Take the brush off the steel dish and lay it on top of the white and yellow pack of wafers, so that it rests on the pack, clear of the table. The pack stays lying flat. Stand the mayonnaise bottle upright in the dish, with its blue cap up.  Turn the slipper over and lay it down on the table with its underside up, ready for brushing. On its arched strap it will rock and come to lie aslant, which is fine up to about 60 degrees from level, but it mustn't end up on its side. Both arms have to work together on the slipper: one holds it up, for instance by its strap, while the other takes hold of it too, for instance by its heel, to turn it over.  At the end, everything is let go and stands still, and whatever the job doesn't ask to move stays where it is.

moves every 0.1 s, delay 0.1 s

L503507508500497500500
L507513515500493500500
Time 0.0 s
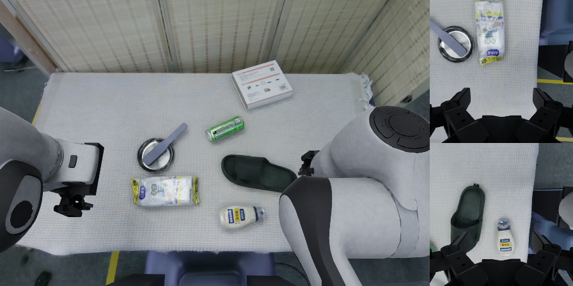C567 R555643276502600496502496400085e554557160 L430641279501600500501500400085e429557160

L511523525500489500480
L516531533499485500480
L515530531498487500483
L515532534498486500492
L515531537498485500500
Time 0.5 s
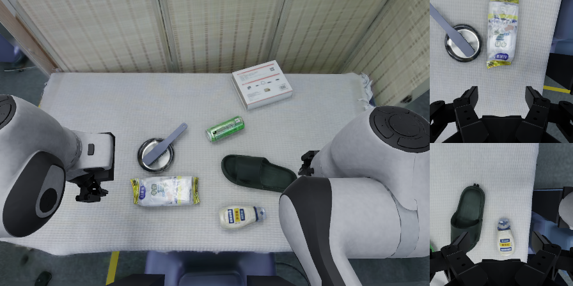C567 R555643276502600496502496400085e554557160 L433646286500600502512502401065e430554168

L515531538498484500500
L516533540498483499500
L517534541498482499500
L517534541498483499500
L517535541498483500500
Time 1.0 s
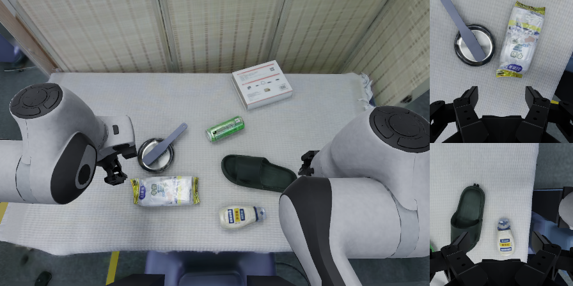C567 R555643276502600496502496400085e554557160 L438657298500600501531501405065e432549187

L517536542499483499500
L516536541499483499500
L516538540499483500500
L515539540499482500500
L514539539499483501500
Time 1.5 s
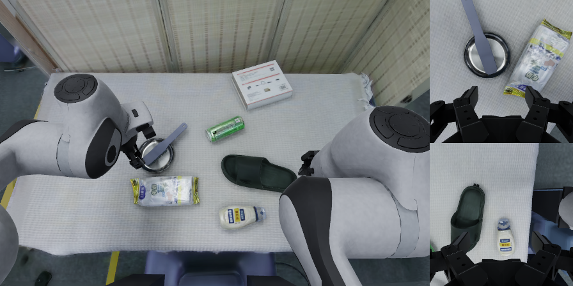C567 R555643276502600496502496400085e554557160 L444669311501600501550501413065e433549206

L513538536499485501500
L511535533499487501500
L509531528499488500500
L508526524499490500500
L506520519500493501500
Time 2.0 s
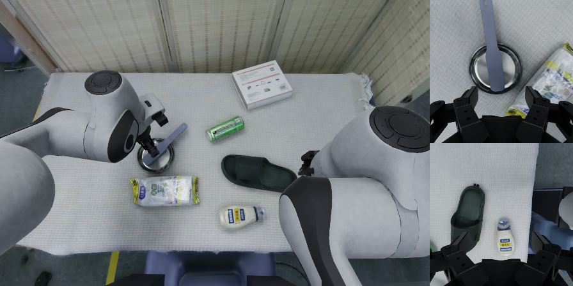C567 R555643276502600496502496400085e554557160 L448680321501600500564500423065e433553222

L506516516500494501500
L506514513500495501500
L506513512500495501500
L506513511500496501500
L506514511500496501500
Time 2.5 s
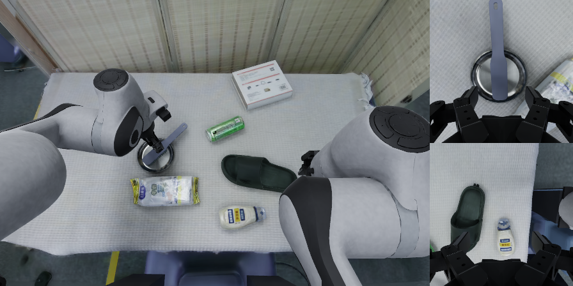C567 R555643276502600496502496400085e554557160 L449684325501600499569499428065e433555229

L506514510501496501500
L505513509501497501500
L504510507
L504508506
L503506505
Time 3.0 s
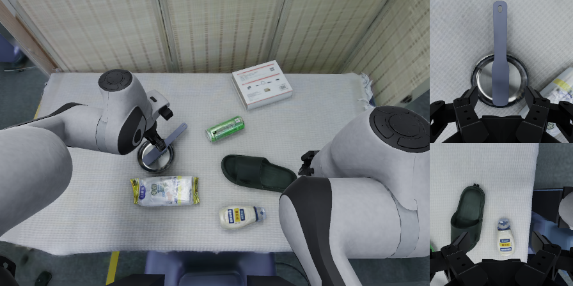C567 R555643276502600496502496400085e554557160 L450687327501600500572499430065e433556232

L503505504
L503505504
L503505504
L502505503
L501504502
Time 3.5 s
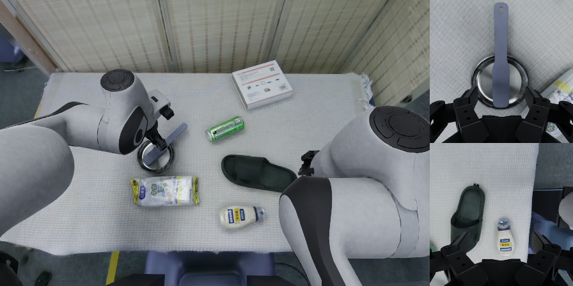C567 R555643276502600496502496400085e554557160 L451687327500600500572500430065e433557233

L500503502
hold
hold
L499499500
hold
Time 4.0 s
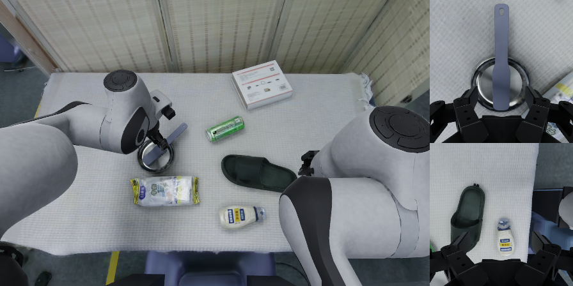C567 R555643276502600496502496400085e554557160 L451688328500600500572500431065e433557234

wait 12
L499506499
L499514499
L499527499
L499538499
L500534499
L501535500
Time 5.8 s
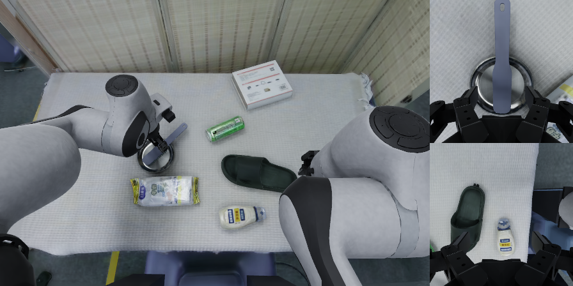C567 R555643276502600496502496400085e554557160 L451693328500600500572501430065e433559236

L501531502
L501528502
L501523502
L501521503
L501518503
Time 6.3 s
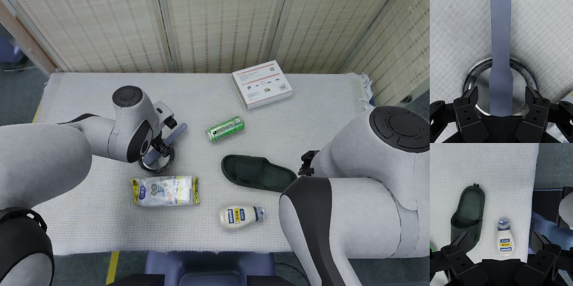C567 R555643276502600496502496400085e554557160 L451703327500600500572500430065e433562242

L501516503
L501516503
L501514504
L501515504
L502515504
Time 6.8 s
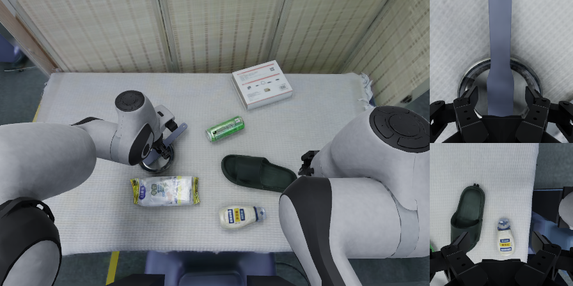C567 R555643276502600496502496400085e554557160 L450707327500600500572500430065e433564245

L502512504
L502510505
L501507505
L501505505500500500460
L501505505500500500460
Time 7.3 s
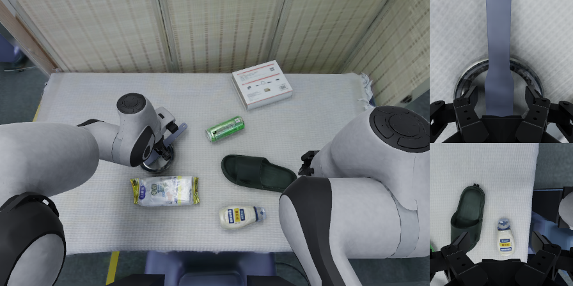C567 R555643276502600496502496400085e554557160 L451709327500600500572500430065e433565246

L501505505500500500460
L501505505500500500460
L501504504500500500460
L501503502500500500464
L501503501500500500465
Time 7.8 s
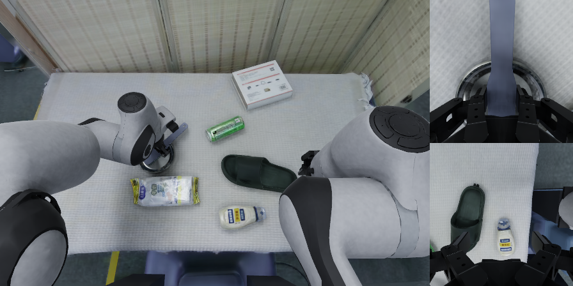C567 R555643276502600496502496400085e554557160 L451710328500600500571500430035e433566247

L500503500500500500465
L500503500
L500503500
L500503500
L500502500
L500502500
L500502500
L500502500
L500502500
L500502500
L500502500
L500502500
L500502500
L501495499
L501487499
L505476494500504500490
L508464490500507500490
L513454478499514500490
L515447467499520500490
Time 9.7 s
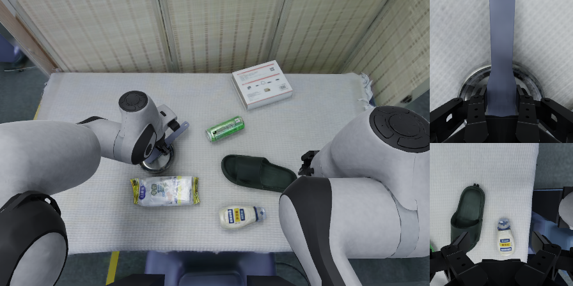C567 R555643276502600496502496400085e554557160 L452708329500600501571501429035e434565247

L514448454498523500490
L511452445498524500490
L505462448498520500490
L502469445498520500490
L500473442498521500490
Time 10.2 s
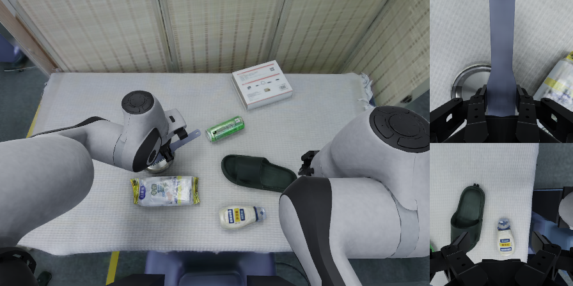C567 R555643276502600496502496400085e554557160 L460695319500600502550502413035e435557233

L499478448498518500490
L498482444499519500490
L497485441499521500490
L496487449500518500490
L496494452500517500490
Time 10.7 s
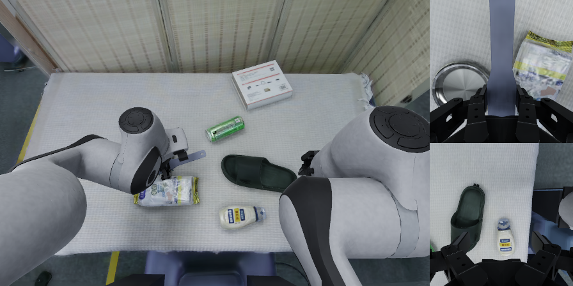C567 R555643276502600496502496400085e554557160 L461692305500600500529500404035e436552222

L496500457501515500490
L497502464501513500490
L497507470501510499490
L497508477501508499490
L496508481501506499490
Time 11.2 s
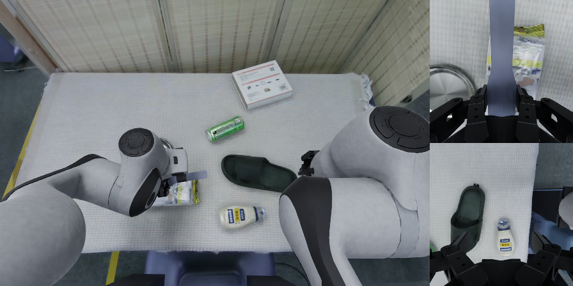C567 R555643276502600496502496400085e554557160 L462695294499600499514499401035e436551216

L496506485501505499490
L497506488501504499490
L498507491501503500490
L498508492500503500490
L498508492
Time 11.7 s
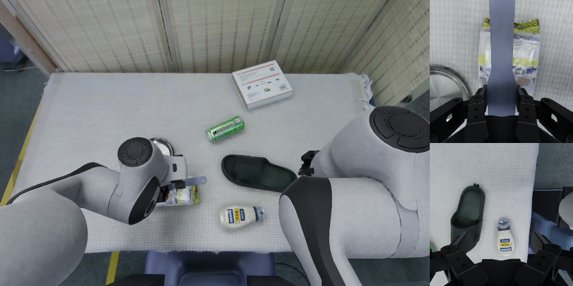C567 R555643276502600496502496400085e554557160 L461698292500600500512500401035e436551217

L498508493
L497507494
L497504494
L497502494
L496500494
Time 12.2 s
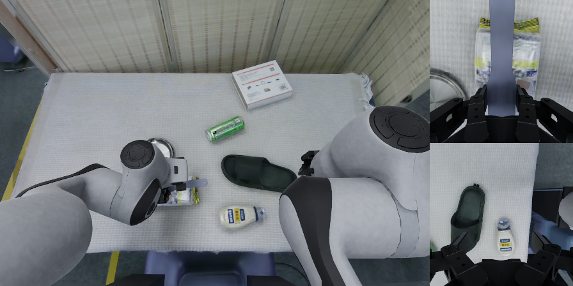C567 R555643276502600496502496400085e554557160 L462700291500600500510500400035e436552219

L496500494
L496500495
L496500494
L496500494
L496500495
L496499495
L496499496
L497499496
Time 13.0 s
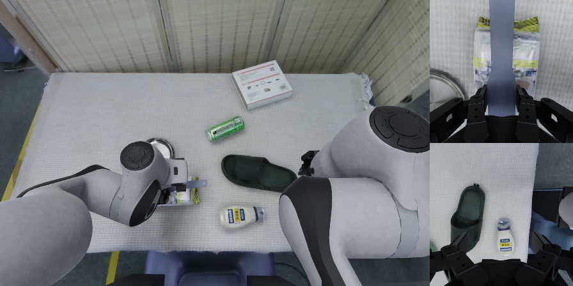C567 R555643276502600496502496400085e554557160 L461701291500600500510500400035e436552219

L497499497
L498499498
hold
hold
hold
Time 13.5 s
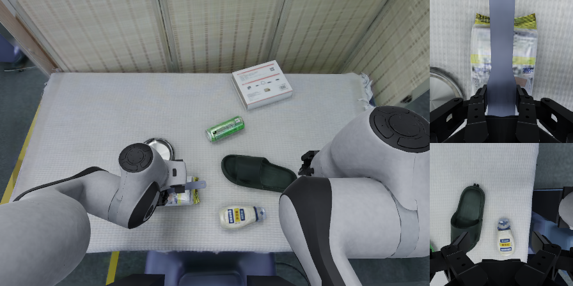C567 R555643276502600496502496400085e554557160 L460701289500600500510500400035e436552219

hold
hold
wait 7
R509494501500502500500 L501499501500500500530
R518488502500504500500 L501499501500500500530
R531482503501507500500 L501499501500500500530
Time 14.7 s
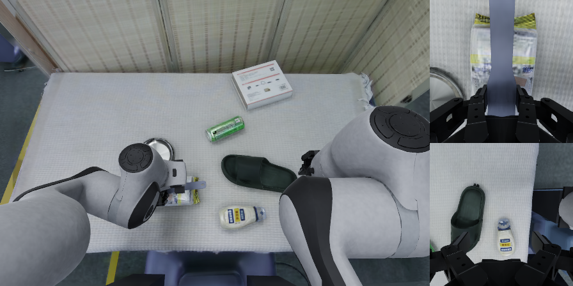C567 R556643276502600496501496400085e554557160 L460701289500600500509500400038e436552218

R542478503500509500500 L501499501500500500523
R541479501500509499500 L501499501500500500515
R543482501500508499500 L501498501500500500507
R545484502499508499500 L501496501
R547486502499508499500 L501495500
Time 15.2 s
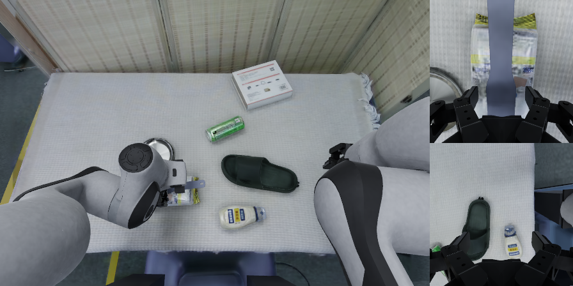C567 R568636278501600499490499401085e553556161 L460701290500600500509501400065e436551218

R551490503499508499500 L500489500
R552493504498508500500 L500484499
R552495504498508500500 L501479499
R553497505498509500500 L504472498
R554499506498509499500 L507467497
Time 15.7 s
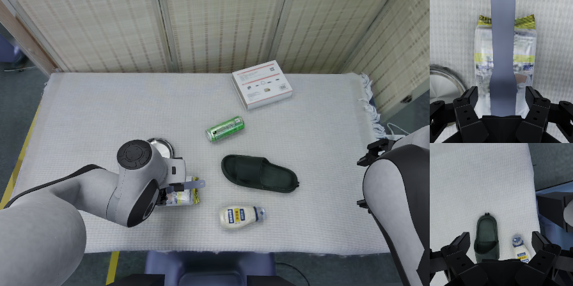C567 R585632279500600500477500403085e552555164 L460697290499600500509500400065e436551214

R554500507498508499500 L509463496
R554502508499508499500 L519464493500499501500
R555504509500508499500 L528465490500499502500
R549504509500507499500 L530472489500499503500
R542505508499506498500 L538480487499497503500
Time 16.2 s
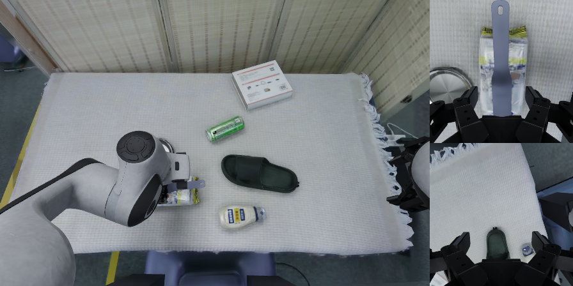C567 R602632280499600501465500406085e554552171 L464685290497600501507501400065e437549203

R535504507499504498500 L542486487499496504500
R532504507499503498500 L546491487499496505500
R524503505 L549495487499497506500
R518503504 L550498488499497506500
R512502503 L552501489498497506500
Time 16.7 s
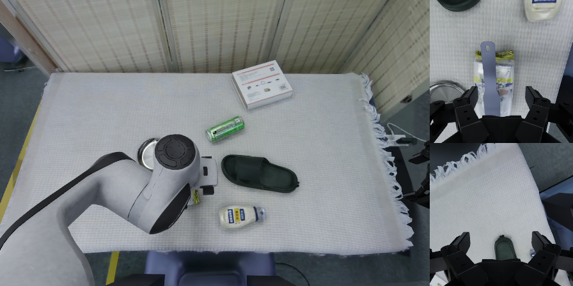C567 R612633282498600500458499409085e556551177 L479679285491600501508501400065e439549199

R509501502 L539504493498496505500
R508501502 L540507494497496504519
R507501501 L542509494497496505519
R507502501 L548509492497496505517
R505502501 L541509494498497504509
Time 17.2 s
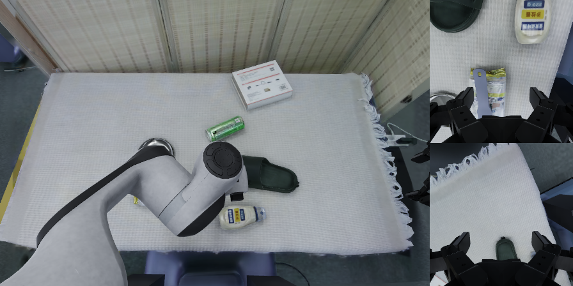C567 R614633282499600500459500409085e556550179 L493677281484599500509502400080e442550203

R503501500 L543510493498497504500
L544512492497497505500
L549513491497496506500
L541512493497497504500
L544515492497497504500
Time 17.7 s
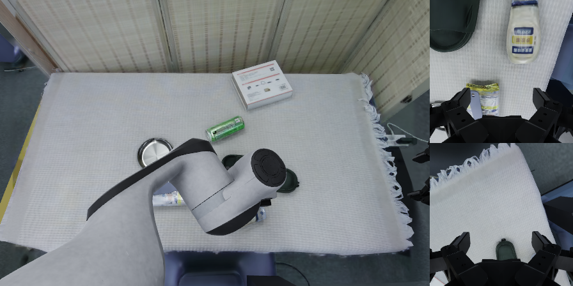C567 R615634282500600500459500409085e556550179 L507678278478597500509502400085e445552212

L545516492497496505500
L549518491498496506500
L542516492498497505500
L542518492498497504500
L538519493498497504500
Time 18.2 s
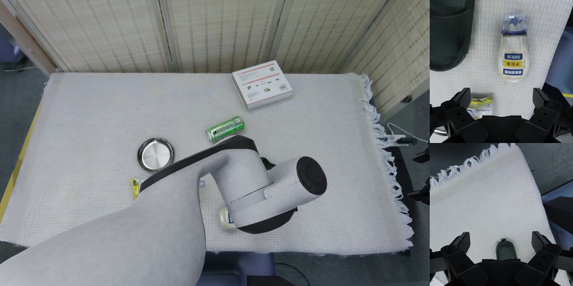C567 R615634282500600500459500409085e556550179 L521680274472596499510502400085e451556223

L536519494498496504500
L533518494498496504500
L527517495498497504500
L523516497499497504500
L519515498499497503500
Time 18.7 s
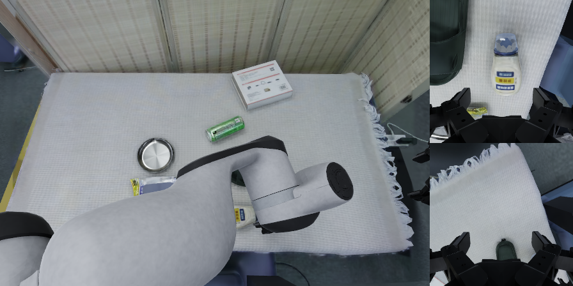C567 R615634282500600500459500409085e556550179 L531683272468595497511500401085e457561231

L517515498499497503500
L516514498499497503500
L515514498500498503500
L515514498500498502500
L514514498500498502500
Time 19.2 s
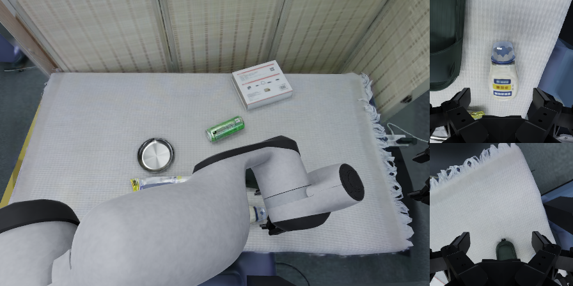C567 R615634282500600500459500409085e556550179 L535685271466594496511500401085e460564234

L511513499500497502500
L508512500500497502500
L506511500500498502500
L505510500
L505510500
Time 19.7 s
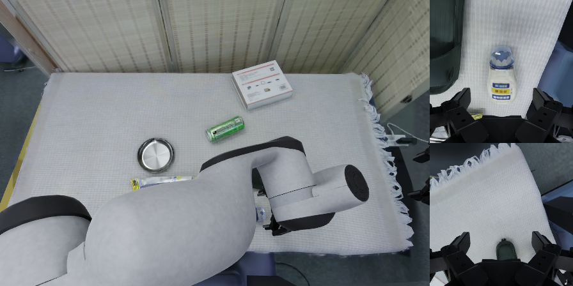C567 R615633282500600500459500409085e556550179 L537686271465594496511500401085e462566236

L505509499
L504507499
L502503500
hold
L499498501
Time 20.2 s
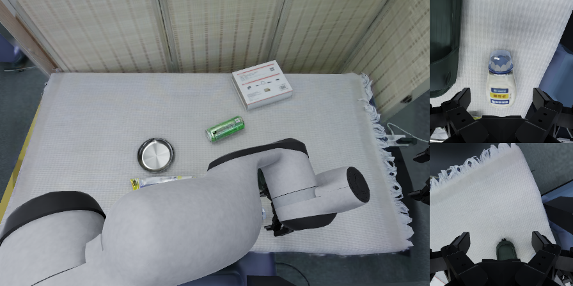C567 R615633282500600500459500409085e556550179 L538689270464593495513500401085e464568237

L499497501
L499498500
L498498499
L498499499
L498499499
L498499499
L498499499
L498499499
L498499499
L498499499
L498499499
L498499499
L498499499
hold
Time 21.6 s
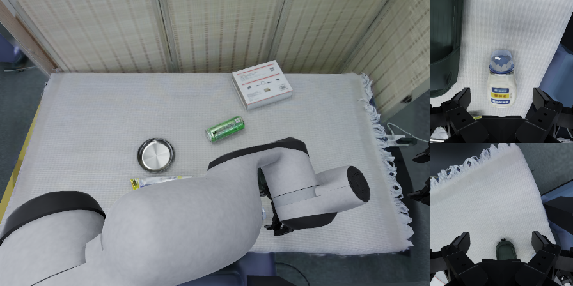C567 R615633282500600500459500409085e556550179 L538688270464593495513500401085e464568237

hold
hold
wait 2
L498508500
L496516500500499499500
L491529500
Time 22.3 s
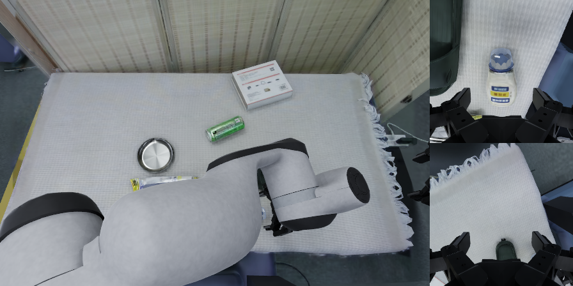C567 R615633282500600500459500409085e556550179 L537688270464593495513500401085e464567237

L488540501
L491534501
L493536500
L496535500
L497534501
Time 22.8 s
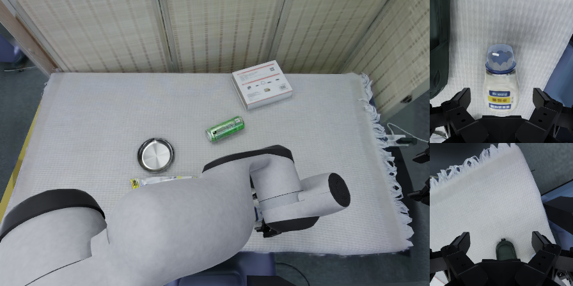C567 R615633282500600500459500409085e556550179 L532697269463593495512500401085e464568238

L499528501
L500526501
L502523501
L502521502
L503520502
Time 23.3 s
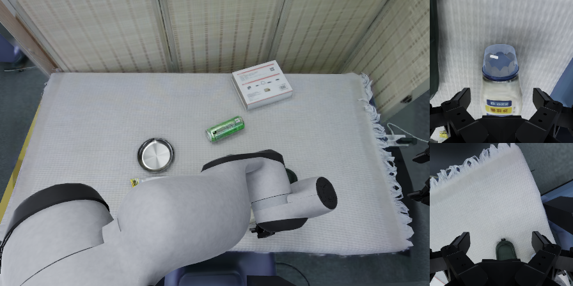C567 R615634282500600500459500409085e556550179 L529705269463593495512500401085e465570241

L503519502
L503518501
L503519501
L503519501
L504516501
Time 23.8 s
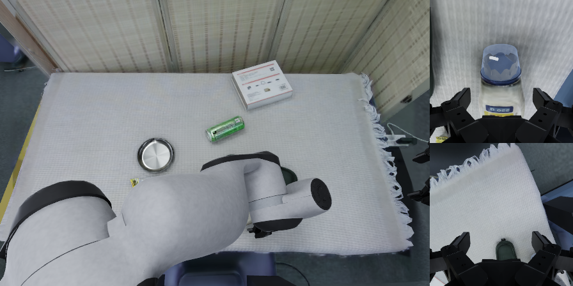C567 R615634282500600500459500409085e556550179 L528708269464593495512500401085e465571242

L505514501
L506511501
L507510502
L507510502501498499460
L506509501501498499460
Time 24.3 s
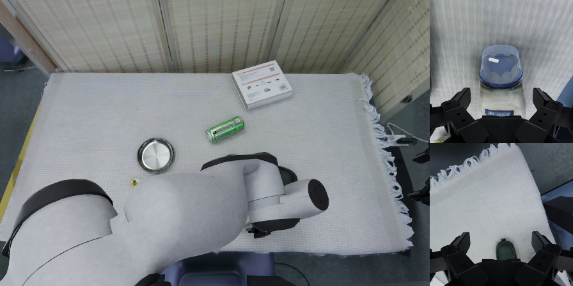C567 R615634282500600500459500409085e556550179 L528710269464593495513500401085e465572242

L505507501500499500460
L505504501500499500460
L504501502500499500460
L503502501500499500460
L502503501499500500460
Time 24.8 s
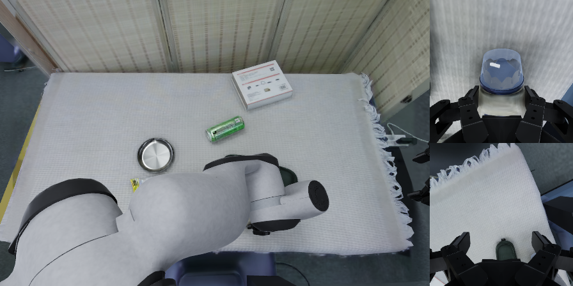C567 R615634282500600500459500409085e556550179 L529711269464593496514501401056e466573243

L502503501499500500460
L501503501
L501503500
L501503500
L501503500
L501503500
L501503500
L501502500
L501502500
L501503500
L501503500
L501503500
L501502500
L501495501
L500487502499500499490
L500473507499501496490
L499458512498501492490
L497441521497502486490
